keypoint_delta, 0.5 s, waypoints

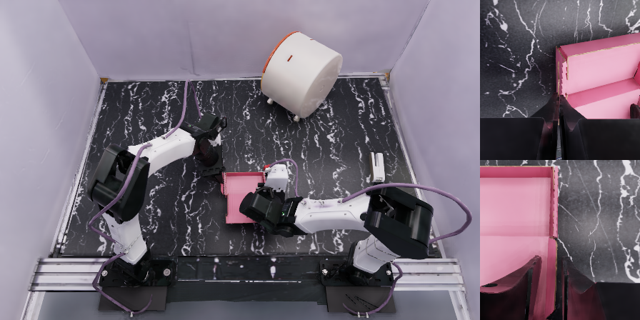R 73 915 405, -5 59 81, 100 5 2, 22. L -70 914 476, 29 95 14, 96 -29 3, 1. Camera 966, -1 86 51, 100 1 0

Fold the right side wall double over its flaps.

R487493501524507497504496499 L500500500496501500504499500
